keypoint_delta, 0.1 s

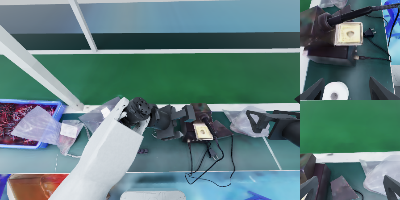R 382 348 168, 1 56 83, 100 1 -2, 89. L 108 417 146, 71 70 5, 3 4 -100, 60. Camera 605, 0 84 54, 100 0 0

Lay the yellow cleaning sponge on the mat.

R500500500496500500505500500 L542514497512485494513486503
